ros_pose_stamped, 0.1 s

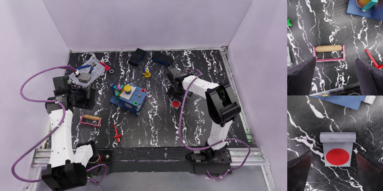R 329 -163 30, 27 -20 -94, -59 -81 0, 77. L 229 316 205, 62 -17 -77, -26 -96 0, 66. Camera -178 29 962, 50 1 -87, -1 -100 -1
right_pose: {position: {x: 0.3286, y: -0.1634, z: 0.0300}, orientation: {x: 0.936, y: -0.307, z: 0.165, w: 0.054}}
right_gripper: {position: 0.0775}
left_pose: {position: {x: 0.2287, y: 0.3161, z: 0.2051}, orientation: {x: 0.932, y: -0.125, z: 0.336, w: 0.044}}
left_gripper: {position: 0.0657}

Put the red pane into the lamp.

right_pose: {position: {x: 0.3260, y: -0.1666, z: 0.0180}, orientation: {x: 0.938, y: -0.303, z: 0.162, w: 0.054}}
right_gripper: {position: 0.0784}
left_gripper: {position: 0.0660}
